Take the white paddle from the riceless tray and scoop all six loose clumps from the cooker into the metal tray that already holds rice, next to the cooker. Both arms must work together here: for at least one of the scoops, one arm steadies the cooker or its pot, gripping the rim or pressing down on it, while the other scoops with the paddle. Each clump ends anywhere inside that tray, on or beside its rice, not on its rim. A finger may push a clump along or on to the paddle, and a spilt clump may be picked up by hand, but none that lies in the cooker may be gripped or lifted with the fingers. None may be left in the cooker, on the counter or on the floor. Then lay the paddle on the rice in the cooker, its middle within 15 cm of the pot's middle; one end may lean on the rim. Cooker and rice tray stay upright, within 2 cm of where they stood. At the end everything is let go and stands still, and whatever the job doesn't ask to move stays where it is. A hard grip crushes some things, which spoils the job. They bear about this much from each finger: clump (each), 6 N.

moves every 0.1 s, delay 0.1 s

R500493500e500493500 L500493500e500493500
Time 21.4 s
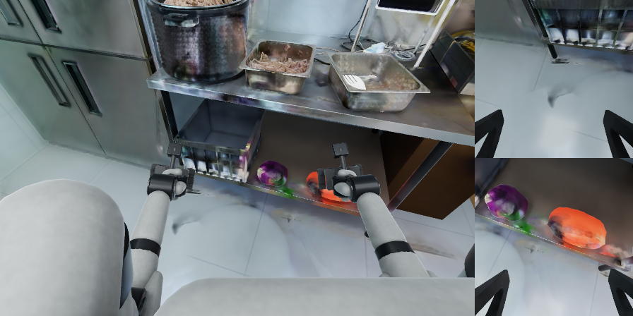C544 R584652384513565575598482499089e572599266 L445652387489566574598520496089e453599270

R500486500e500486500 L502486500e500486500
R500480500e500480500 L502479501e500480501
R500478500e500478500 L501477501e500478501
R500478500e501478500 L501477501e500478501
R500478500e501478500 L502477501e500478501
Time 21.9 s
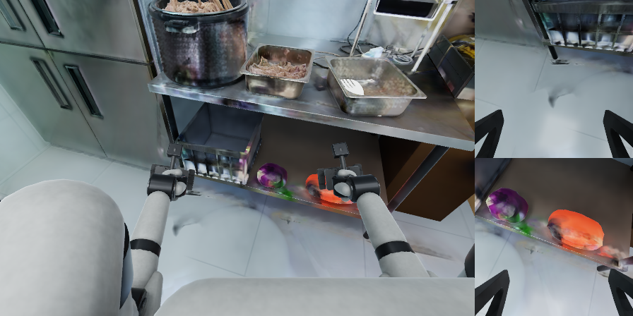C546 R584655384512565575598482501089e574603266 L445656385488567574598520498089e455602268

R499478500e500478500 L502477501e500478501
R500477500e500478500 L501477501e500478500
R500477500e500477500 L501477501e500477500
R500478500e500477500 L501477501e500477500
R500478500e500477500 L502477501e500478500
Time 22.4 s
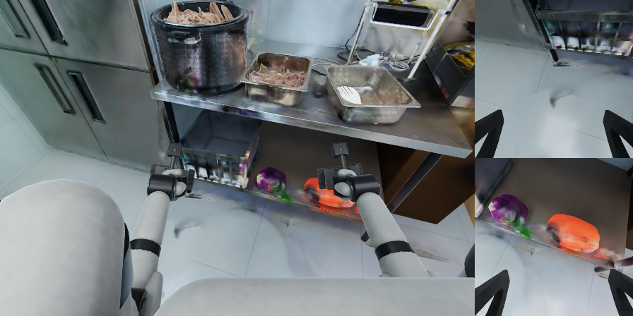C545 R587655384512565575598482501089e577603267 L448656385488567574598520498089e458603268

R500479500e500478500 L502477501e500478500
R499479500e500478500 L501477500e500478500
R500479500e501478500 L501477501e500478500
R500479500e501477500 L501477501e500477501
R501479499e500477500 L501477501e500477501
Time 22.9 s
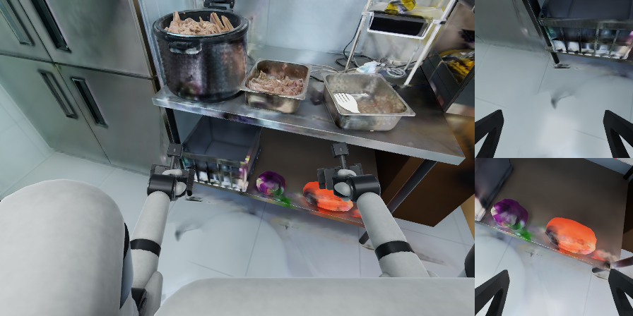C545 R586655386511565575598482502089e577603269 L447656385487567573598520499089e459602268

R501478499e500478500 L501477501e500477500
R500478500e500478500 L502477501e500478500
R499479500e500478500 L502477501e500478500
R500479500e500478500 L501477501e500478500
R500478500e501477500 L501477501e500477500
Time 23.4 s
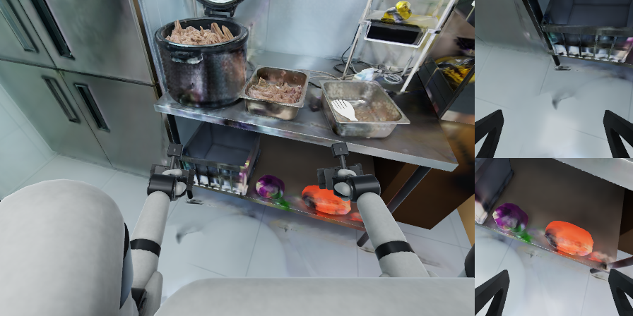C546 R583655385511565575598482502089e574603268 L444656385488567574598520499089e455602268

R500483500e501482500 L501482501e500482500
R501490500e500489500 L501489501e500489500
R501496500e500495500 L502495500e501495500
Re500497500 L502497500e501497500
Re500497500 L502497501e501497501
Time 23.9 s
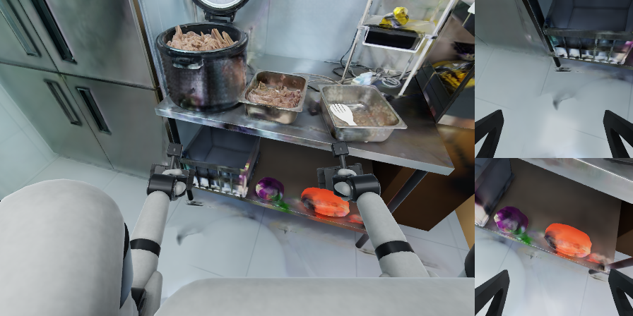C545 R585655387511565575598482501089e575603269 L446656387488567574598520498089e456603270

Re500497500 L501497501e501497501
L501497500
L502498500
L501498501
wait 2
R504497495 L501492497499502500500
R509494489499499501500 L502485495499504500500
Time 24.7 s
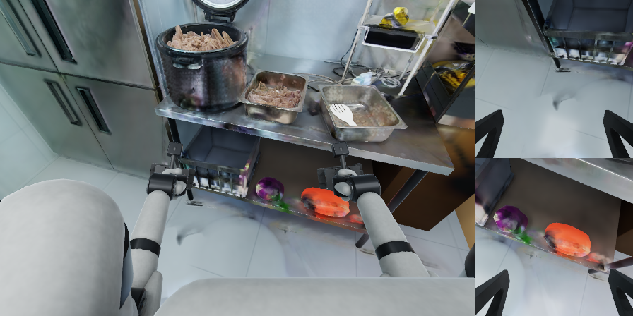C545 R585655387511565575598481501089e576603268 L446655387488567573598520498089e455603269

R520489477496498501500 L504465490499510499500
R531487466494497501500 L506454484498514498500
R535484462495497501494 L505447482498515499500
R533486461495497501494 L503448482498515499500
R530487461494496502494 L502448482498515499500
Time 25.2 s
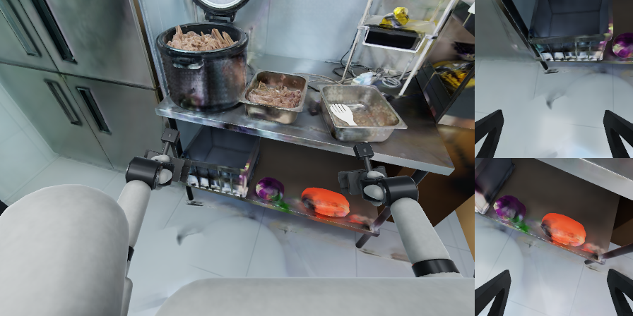C545 R597647374507569572599484506085e586602258 L449636381504569572596516479089e444600264

R530486462494496502500 L503449482497515500500
R531485463494496501500 L504448482497515500500
R529486462494496501500 L505446483498515499500
R530486461494497502495 L504444484499514499500
R529486462494497502495 L506447483498515499500
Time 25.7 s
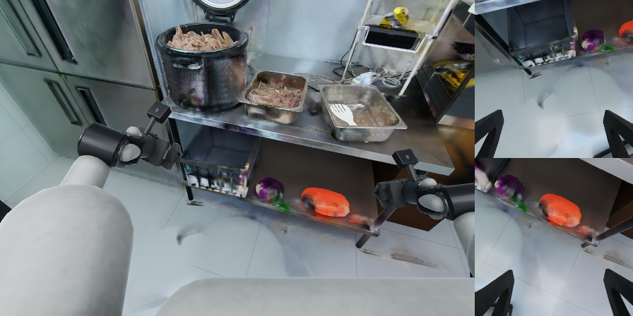C545 R613639356500576565598488513080e597597243 L452610372525572565588512454089e428589261

R529487462494496502495 L505447482497515500500
R528487462494496502500 L505446483498515500500
R529487462494496502500 L506445483498515500500
R527487462494496502500 L506447482498515499500e477454501
R529486463494496502494 L506446482498515499500e479452500
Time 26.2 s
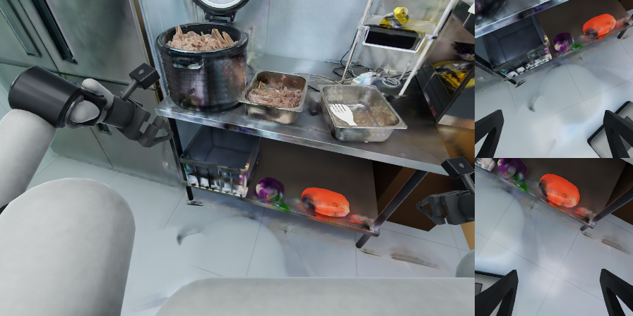C545 R629630338495581558598493519074e604589230 L455583363543573553573506432089e416572262

R530487463494496502494 L504446483498515500500
R532487462494497502494 L503447484498514500500
R531487462494497502500 L504445484498514499500
R527490468495498501500 L504453487498512499500
R523492474496498501500e496500494 L502461490499510500500
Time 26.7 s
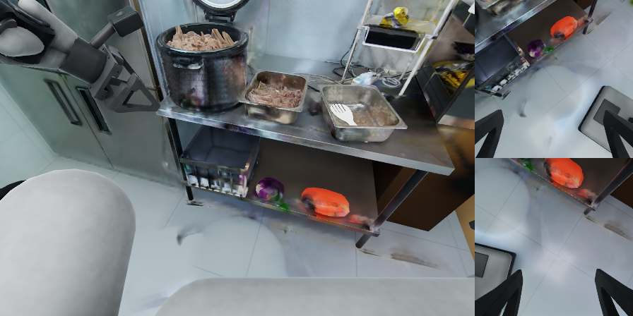C545 R644622320488586550597499525065e607582221 L458558354556574537554501416089e409553262

R514495482497498501500e494506499 L502474493500507500500
R512495489 L500483496500504500500
R506497495 L500491498
R506498497 L499495500
R503500498 L500496500e499494497
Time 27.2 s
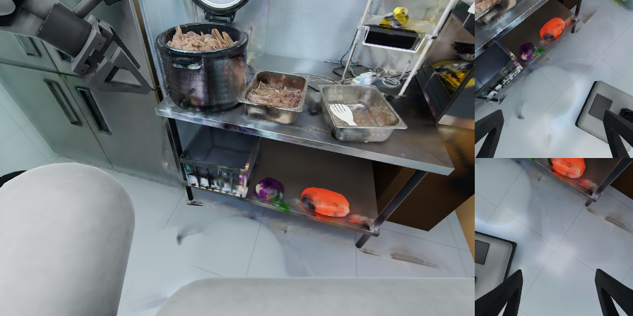C545 R649620314486587547596500528065e606582220 L459549351559575531547500411089e408545262

R503499498 L500496500e499494497
R503500498 L498497502
R503500497 L498498502
R503499498 L499498501
R501499499
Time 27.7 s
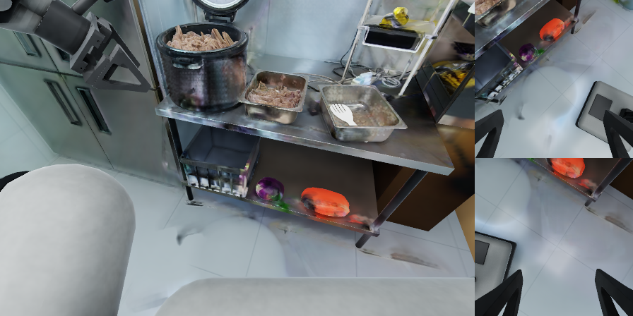C545 R649620314486587547596500528065e606582220 L459548351559574531546500411089e408544262

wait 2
B505501499
B510502499
B515503499
B518504499
B519504499
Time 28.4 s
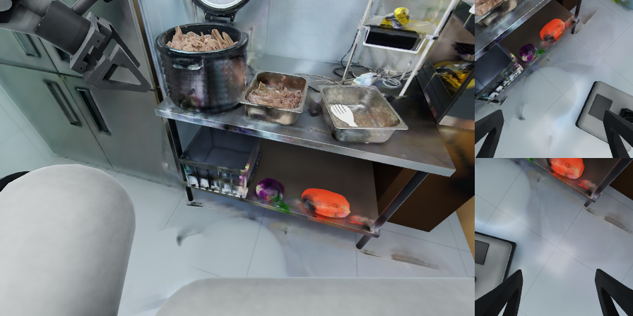C545 R651622312487587547596500527065e607584218 L460550351560574531545500411089e409546262

B518505498
B518505498
B518505498
B518505499
B519504499
